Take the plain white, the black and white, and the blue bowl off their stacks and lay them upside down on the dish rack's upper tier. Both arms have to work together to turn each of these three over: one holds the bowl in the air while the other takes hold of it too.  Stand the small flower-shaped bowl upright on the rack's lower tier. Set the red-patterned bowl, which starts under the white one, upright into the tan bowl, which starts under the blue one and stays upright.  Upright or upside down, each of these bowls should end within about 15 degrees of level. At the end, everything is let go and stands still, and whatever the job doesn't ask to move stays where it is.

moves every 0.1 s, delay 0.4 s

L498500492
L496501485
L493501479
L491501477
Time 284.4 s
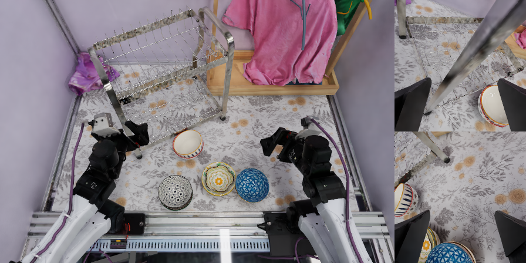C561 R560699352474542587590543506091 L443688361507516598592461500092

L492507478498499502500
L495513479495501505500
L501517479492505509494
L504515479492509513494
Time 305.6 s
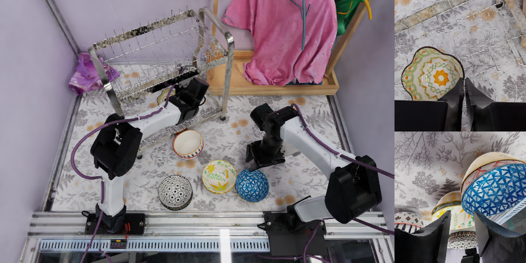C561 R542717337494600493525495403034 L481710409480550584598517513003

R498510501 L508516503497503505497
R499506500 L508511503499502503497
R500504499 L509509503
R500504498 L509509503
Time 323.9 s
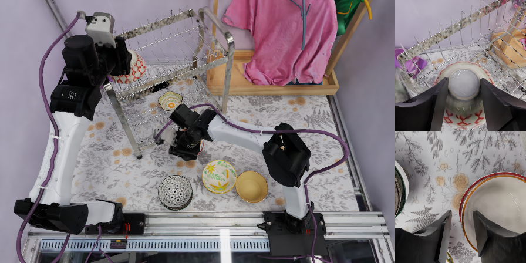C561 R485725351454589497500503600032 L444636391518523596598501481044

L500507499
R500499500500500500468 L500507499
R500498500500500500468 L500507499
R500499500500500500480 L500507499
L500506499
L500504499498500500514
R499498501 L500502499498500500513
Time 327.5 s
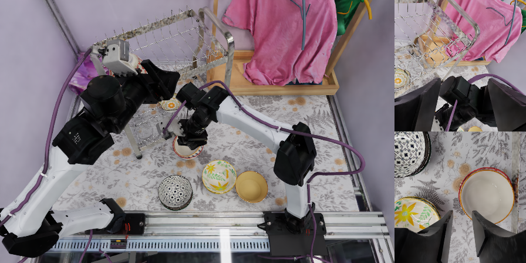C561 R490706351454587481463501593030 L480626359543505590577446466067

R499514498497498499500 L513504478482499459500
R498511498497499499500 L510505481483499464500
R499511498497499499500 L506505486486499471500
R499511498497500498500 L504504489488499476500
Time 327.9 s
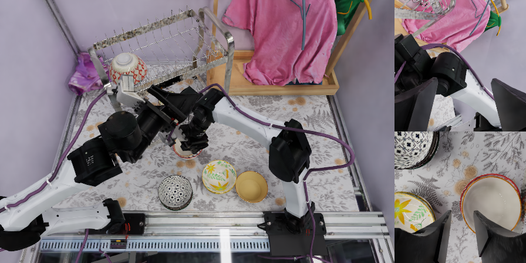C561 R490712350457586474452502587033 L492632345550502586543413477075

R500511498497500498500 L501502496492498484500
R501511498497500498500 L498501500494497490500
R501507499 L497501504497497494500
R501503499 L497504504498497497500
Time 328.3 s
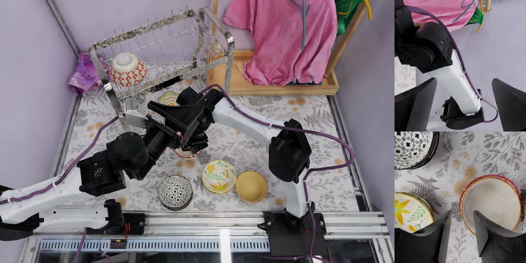C561 R490712350456586474451502587033 L497635337554499584513401490076

L498504503498498498500
L498505503
L498506502
L499505502
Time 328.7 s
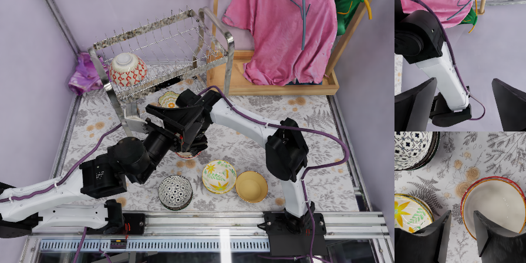C561 R490715350458586471451505587033 L498634336553498585503400495076

L499504501
hold
hold
hold
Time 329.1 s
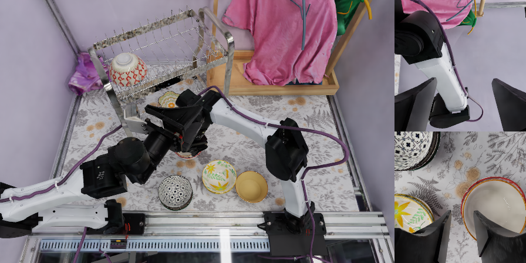C561 R490715350458586471451505587033 L497635336552498585502400497076

R502508502501500499500
R505517503502500498500
R506523504503500498500
R505523507504499498500
R503518510506499499500
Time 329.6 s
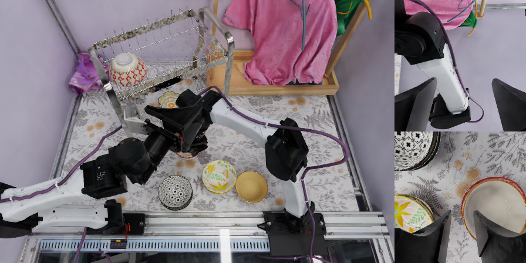C561 R490715350458586471451505587033 L497635336551498586501400497076

R502515512507500499500
R503512511506500498500
R503507510505500498500
R501502510505500498500
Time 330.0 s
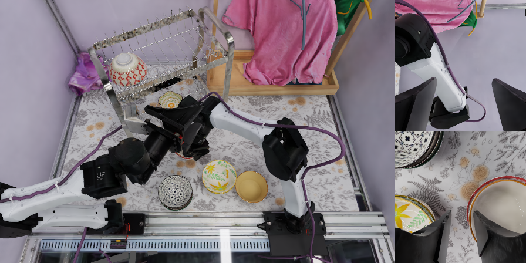C561 R492722348460586469450508586033 L497635336551498586501400497076

R502502509504501498500
R502502508504501498500
R502502508504501498500
R502501507503501498500
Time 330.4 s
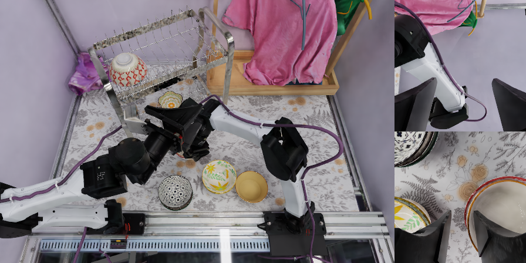C561 R492724349460587471449506586033 L497635336551498586501400497076

R502501505
R501500503
R500498502
R499497501
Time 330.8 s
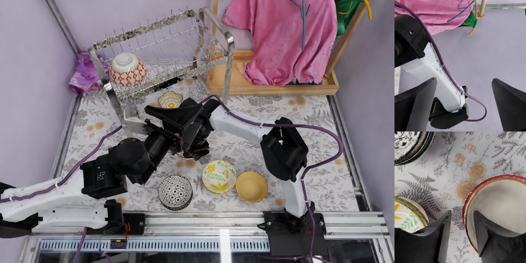C561 R492725350461588473450504586033 L497635336551498586501400497076

R498497501
R498497501
R498497501
R498497501
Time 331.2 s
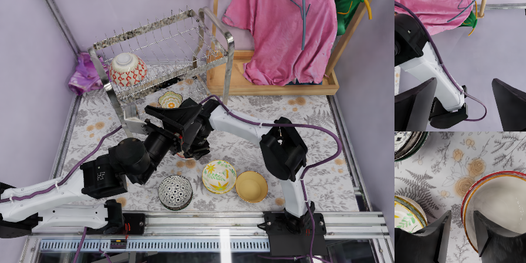C561 R493726351462589474450504587033 L497635336551498586501400497077

R499498500
hold
hold
hold
hold
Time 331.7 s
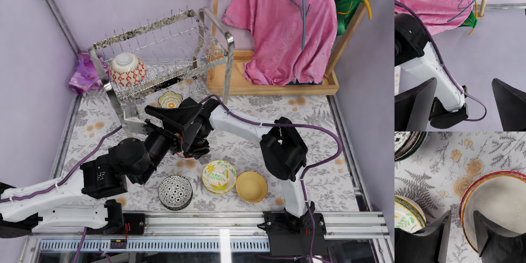C561 R492725351462589475450503587033 L497635336551498586501400497076

R500498499500500500485
R500496499500500500485
R500497499500500501471
R500497499500500501481
R500498499500500501490
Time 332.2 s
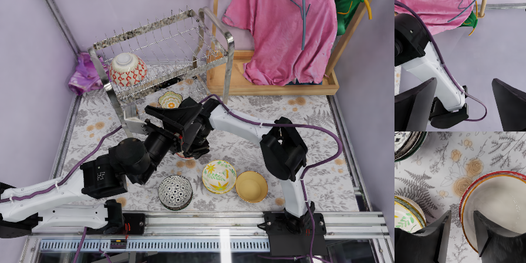C561 R492725351462589475450503587031 L497635336551498586502400497077

R499498500
R499498499
R499498499
R500493498
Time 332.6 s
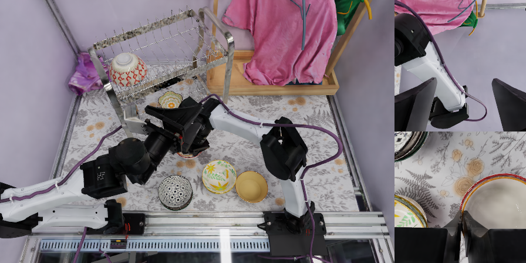C561 R492725351462589474450504587003 L497635336551498586502400497077

R500489497
R502481494
R503473492
R505458489
R506444487
R511432492504510503497
R516427496505521503497
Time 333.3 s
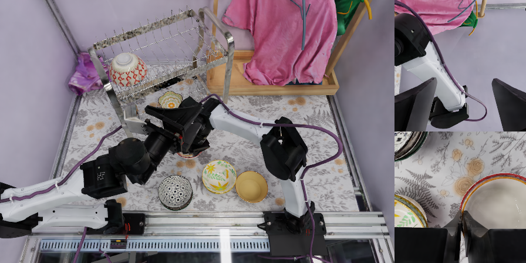C561 R493725351462589474450505587003 L497635336551498586502400497077

R521431504508534504497
R524438512509544505497
R524445517511550508497
R524454521511554511497
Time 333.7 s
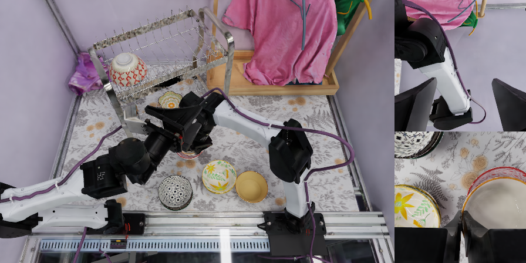C561 R495714349462589475454505588003 L497635336551498586502400497077

R521458522511555515497
R517456523513554520497
R514449522516552527497
R513442520519550532497
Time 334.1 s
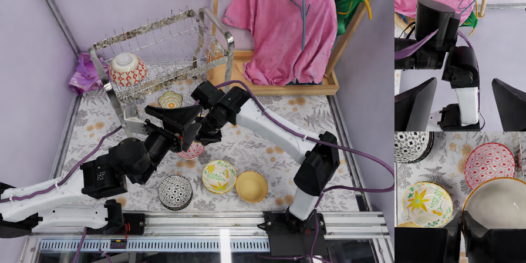C561 R502696349452588497488497599003 L497635336551498586502400497077

R508433515521545538497
R504427512523542542497
R497422506523536547497
R495420502522533551497
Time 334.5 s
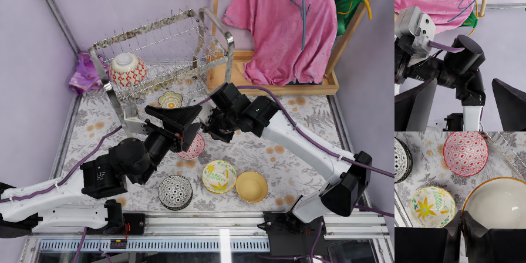C561 R510686350447580528535491593003 L497635336551498586502400497077

R495417499519529555497
R497415496517526559497
R500413493513523562497
R503413490510520564497
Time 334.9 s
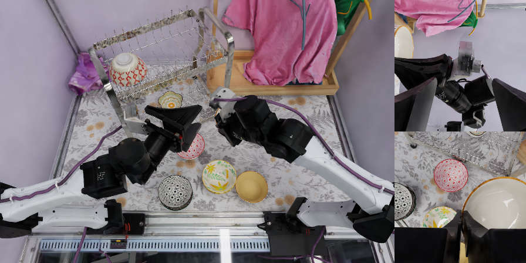C561 R513671348440555559567494574003 L497635336551498586502400497077

R508414487505516566497
R512417485501512566497
R516425485498508562497
R518432485496505558497
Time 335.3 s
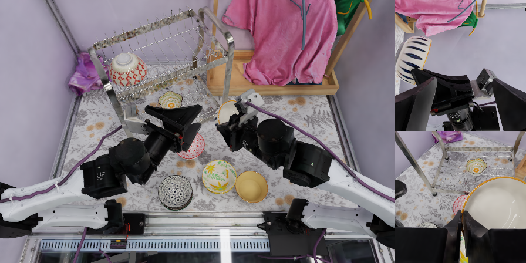C561 R511655342436519574577519561003 L497635336551498586502400497077

R518443487495503550497
R517452489495502543497
R516461491495501536497
R515467492495500531497
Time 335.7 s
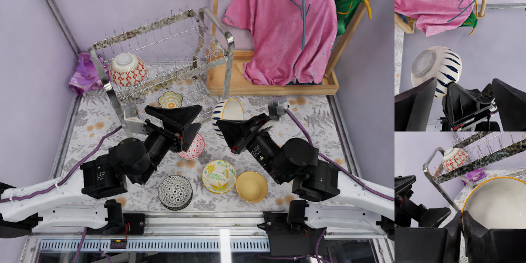C561 R511638336440487579562554557003 L497635336551498586502400497077

R513475495496500524497
R511481497498500518497
R508486499499500513497
R506489499499500511497
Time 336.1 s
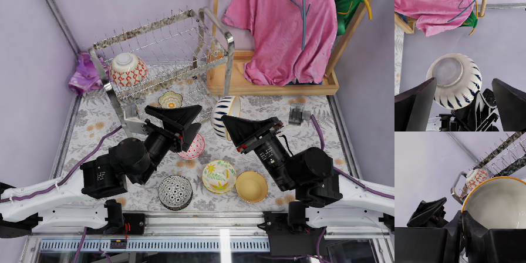C561 R514628332447472580542573553003 L497635336551498586502400497077

R505490499499500510497
R504491499500500509497
R503491499500500507497
R503492498500500506497
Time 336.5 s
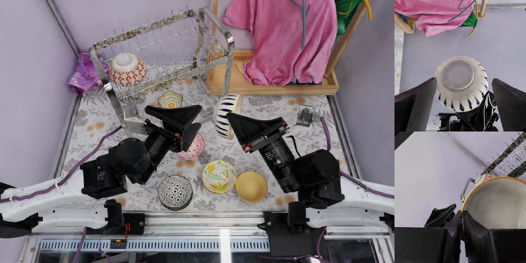C561 R516624331450468581534579552003 L497635336551498586502400497077

R502493498500500504497
R501496499
hold
hold
